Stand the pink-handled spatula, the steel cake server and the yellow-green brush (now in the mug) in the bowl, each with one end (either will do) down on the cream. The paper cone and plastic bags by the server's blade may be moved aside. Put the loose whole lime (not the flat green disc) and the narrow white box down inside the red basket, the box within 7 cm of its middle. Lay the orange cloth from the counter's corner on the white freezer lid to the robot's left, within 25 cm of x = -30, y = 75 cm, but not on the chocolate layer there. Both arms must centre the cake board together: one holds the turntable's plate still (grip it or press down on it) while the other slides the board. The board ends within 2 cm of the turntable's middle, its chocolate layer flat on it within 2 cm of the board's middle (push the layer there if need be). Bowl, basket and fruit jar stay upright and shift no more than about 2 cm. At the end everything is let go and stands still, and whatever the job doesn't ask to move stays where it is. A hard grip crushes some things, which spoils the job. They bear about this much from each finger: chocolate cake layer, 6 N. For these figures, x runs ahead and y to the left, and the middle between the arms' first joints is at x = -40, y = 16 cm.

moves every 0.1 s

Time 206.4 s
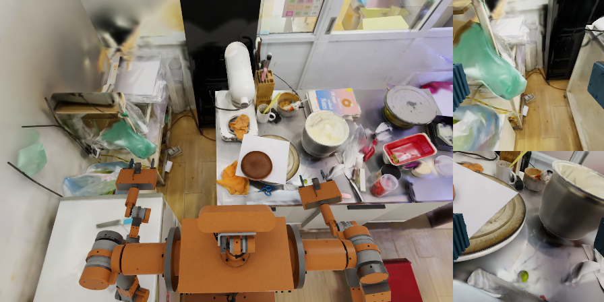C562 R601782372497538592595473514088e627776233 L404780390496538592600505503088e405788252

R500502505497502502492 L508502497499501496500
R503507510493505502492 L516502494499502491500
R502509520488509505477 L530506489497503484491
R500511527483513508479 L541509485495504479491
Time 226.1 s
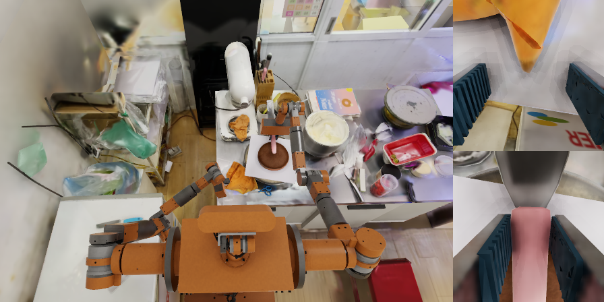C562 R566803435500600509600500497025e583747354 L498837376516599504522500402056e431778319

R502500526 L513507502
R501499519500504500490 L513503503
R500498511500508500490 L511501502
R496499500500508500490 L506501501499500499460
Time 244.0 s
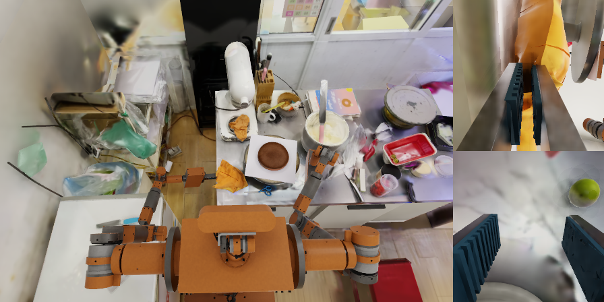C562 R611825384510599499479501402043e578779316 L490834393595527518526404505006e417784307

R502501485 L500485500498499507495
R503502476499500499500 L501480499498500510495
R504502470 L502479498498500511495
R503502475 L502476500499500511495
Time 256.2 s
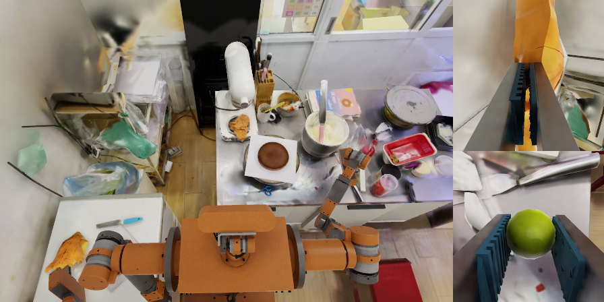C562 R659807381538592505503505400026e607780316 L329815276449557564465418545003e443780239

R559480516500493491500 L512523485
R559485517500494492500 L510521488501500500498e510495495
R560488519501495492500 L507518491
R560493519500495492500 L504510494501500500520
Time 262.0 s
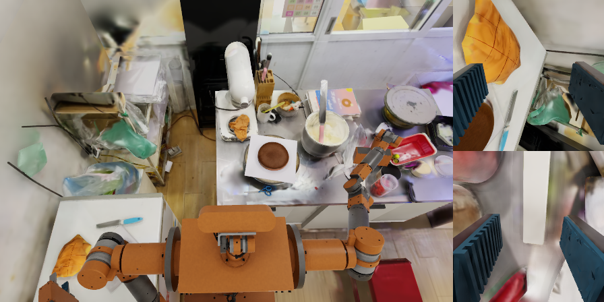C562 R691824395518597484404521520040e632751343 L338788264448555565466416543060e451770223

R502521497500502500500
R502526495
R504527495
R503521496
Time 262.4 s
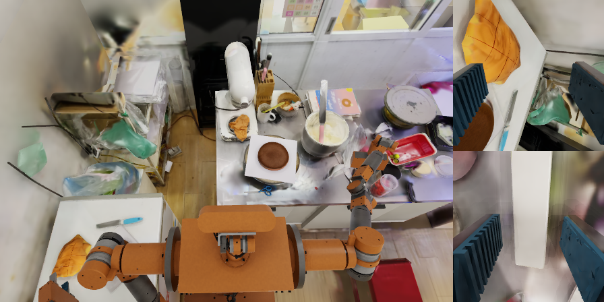C562 R692835394517597484405521522040e635751342 L338788264448555565466416543060e451770223

R502514497
R501507498500500500473
R500502499500500500473
R500501500500500500483
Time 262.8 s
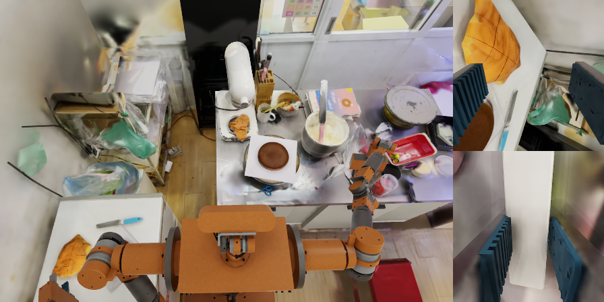C562 R692838393517597484405520522024e637751341 L338788264448555565466416543060e451770223

R500500500500500500490
R500500500500500500490
R501500500500500500490
R499488500
R498477500
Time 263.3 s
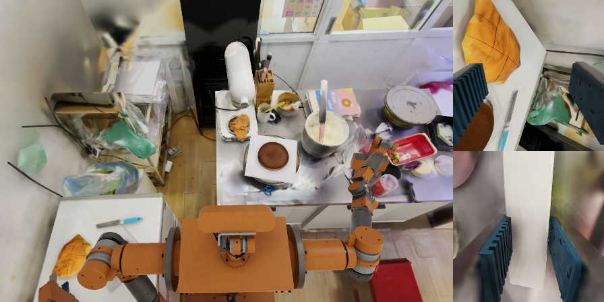C562 R692835393517597483405521522024e636752341 L338788264448555565466416543060e451770223

R499466502
R498457502
R501448503
R503441504
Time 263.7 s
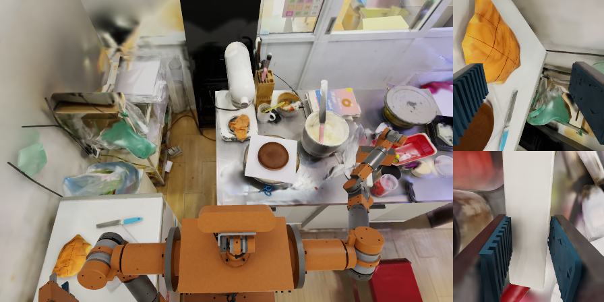C562 R692815393517597483405520522024e632751344 L338788264448555565466416543060e451770223

R505441506501496499490
R507443508500492498490
R513466510499482496490
R517490512499473494490
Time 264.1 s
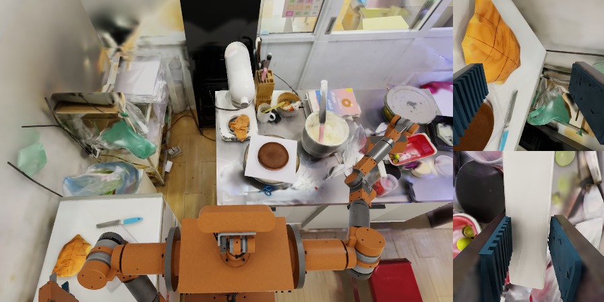C562 R696796397525596488403525501024e632747347 L338788264448555565466416543060e451770223

R518500510497468492490
R520501512496464492490
R521502512496462492490
R522501512497462491490
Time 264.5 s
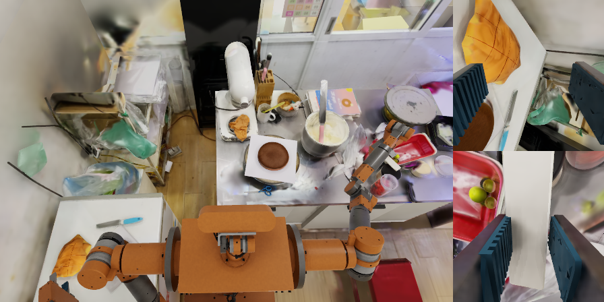C562 R704796404540592503422535447024e634754341 L338788264448555565466416543060e451770223

R522502511497463491490
R522502511497463492490
R522502511496463492490
R523502510496463491490
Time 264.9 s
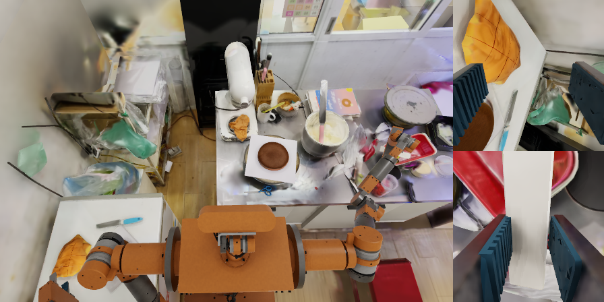C562 R713797410543587525471539413024e641759331 L338788264448555565466416543060e451770223

R528503511497465492490
R533504512497467492490
R538505513498472494490
R543507512498478495490
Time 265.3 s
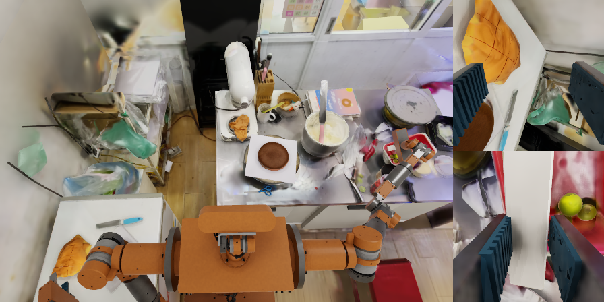C562 R728799417537583542520537409024e652755325 L338788264448555565466416543060e451770223

R534504509498485497490
R523503506499491499490
R512500503500496499490
R502499500
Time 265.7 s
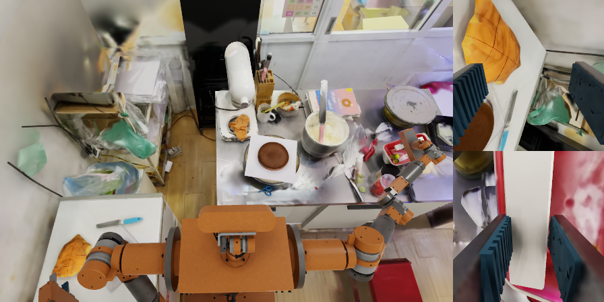C562 R736800419534583545532535412024e659746327 L338788264448555565466416543060e451770223

hold
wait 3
R503511501
R506523501
R506528501
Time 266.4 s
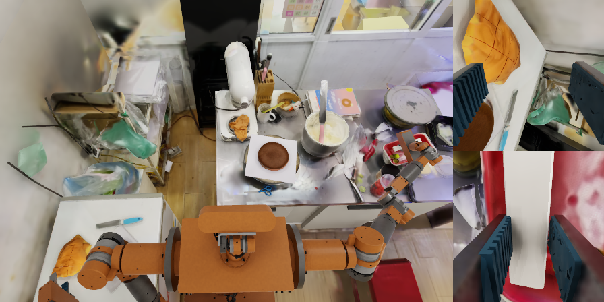C562 R737807420534583545532535412023e660745328 L338788264448555565466416543060e451770223

R505529501500499500490
R503520500
R501513499
R500506500500500500514
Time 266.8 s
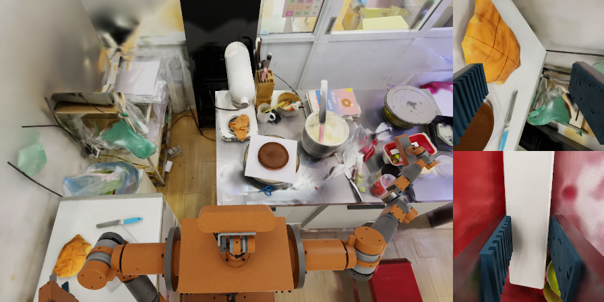C562 R739815420534583545533535412026e662742328 L338788264448555565466416543060e451770223

R500501500500500500510
hold
hold
hold
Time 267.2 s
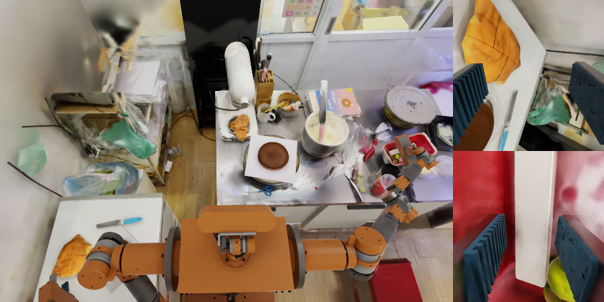C562 R739815420534582545533535412033e661743328 L338788264448555565466416543060e451770223

hold
R496489496
R492479490
R487470484499498499500
R482462480498496499500
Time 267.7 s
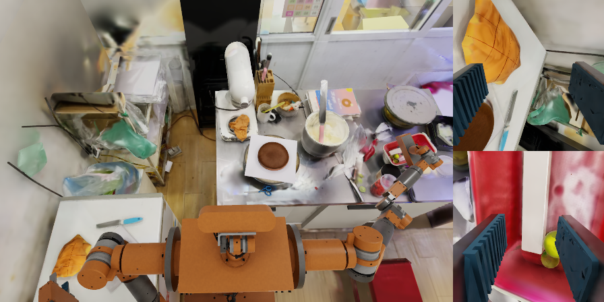C562 R734803415533583545535534413033e659751323 L338788264448555565466416543060e451770223

R475476480495487497500
R470492481491478496500
R467500479489475496500
R466499480489473495500
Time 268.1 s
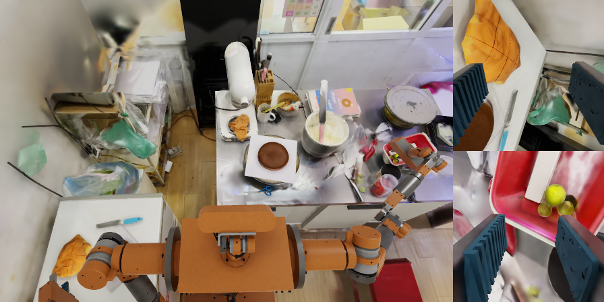C562 R720799406522587543564521426033e658757315 L338788264448555565466416543060e451770223

R466500480489473496505
R466500480489473496505
R467499479489473495500
R466499480489473495500
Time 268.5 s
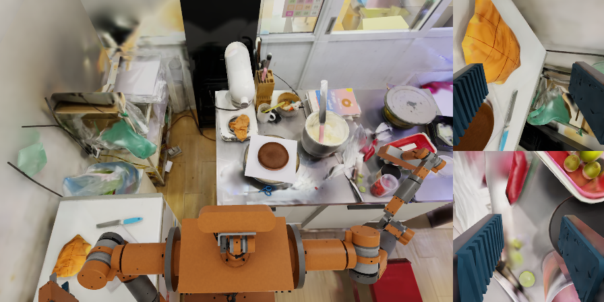C562 R704799397511593535590505458038e660759308 L338788264448555565466416543060e451770223

R465504480488473496500
R465508480488473496500
R464523479489474496500
R462537478490475496500
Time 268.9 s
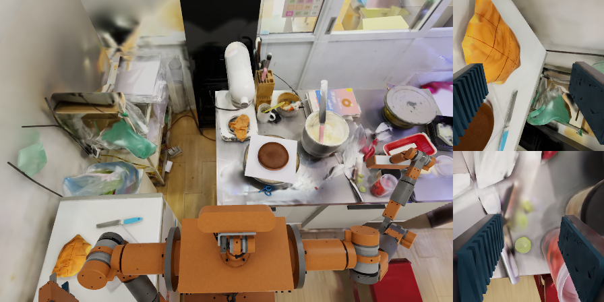C562 R689805388506597522600494498038e660762303 L338788264448555565466416543060e451770223

R464545479490478496500
R467548481491480497500
R475537485494485498500
R483526489496490499500
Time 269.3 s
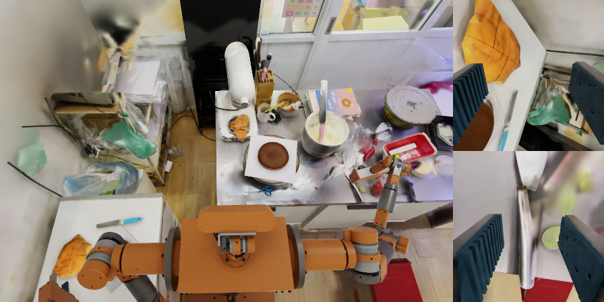C562 R676823380505599512596492525038e656768297 L338788264448555565466416543060e451770223

R491513495498495500500
R498503498
hold
hold
R500510502
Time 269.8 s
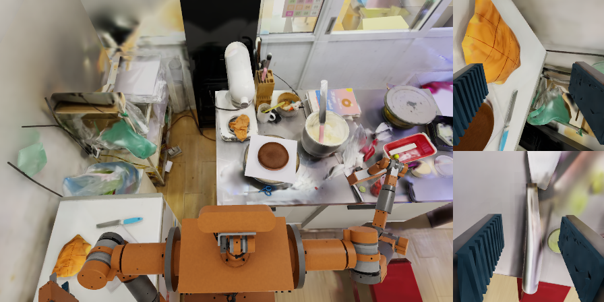C562 R675825380505599512596492528038e655769296 L338788264448555565466416543060e451770223

R501521503499500499500
R501526502
R501528502
R501521501
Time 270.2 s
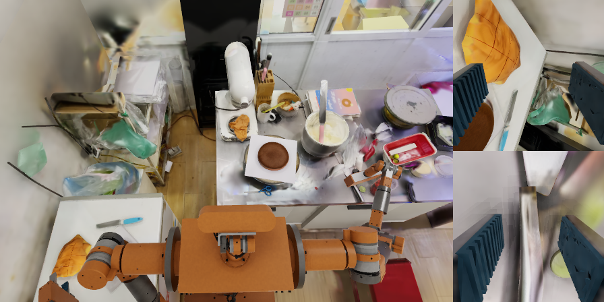C562 R676836381506599511596491528038e652770297 L338788264448555565466416543060e451770223

R500514501
R500508501500500500472
R500503500500500500472
R500500499500500500482
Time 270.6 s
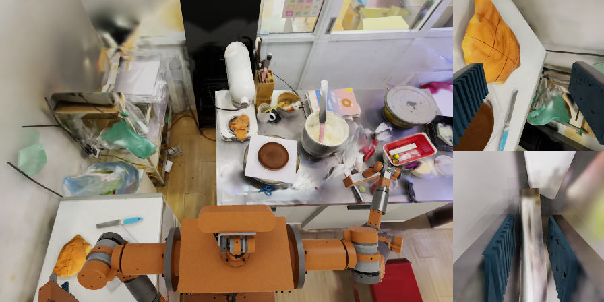C562 R676839381506599511596491528021e652771297 L338788264448555565466416543060e451770223

R500500499500500500490
R500500500500500500490
R500500500500500500490
R500494491497502500490
R500488482494504499490
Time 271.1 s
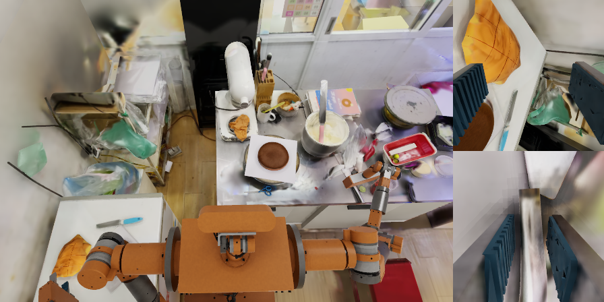C562 R675837378506600507596492526021e652771297 L338788264448555565466416543060e451770223

R500484478494504498490
R500483475493504498490
R500484469494505498490
R499485464495505499490
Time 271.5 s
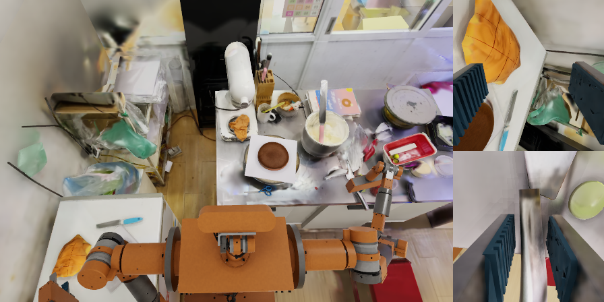C562 R675831366509600497598492520021e655770292 L338788264448555565466416543060e451770223

R499486459496505499490
R499486459497505499490
R495472471505504501490
R492457485513503503490
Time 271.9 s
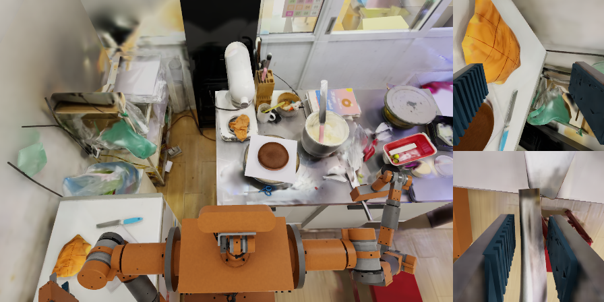C562 R673820352507600500599493513021e658770278 L338788264448555565466416543060e451770223

R492448495519503503490
R490443503524503504490
R489442508524502504490
R488444511523503504490
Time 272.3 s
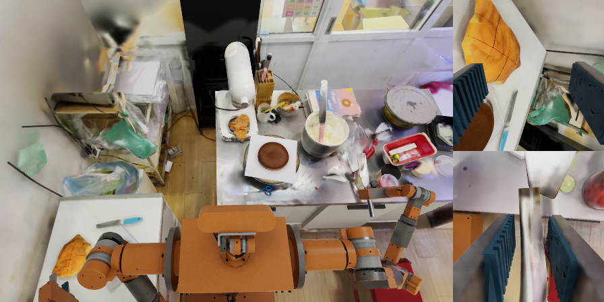C562 R668794354501594534600496508021e657769268 L338788264448555565466416543060e451770223

R486451526519503503490e497503503
R484460538515501502490e501501522
R483468548511500501490
R483476554507501501490
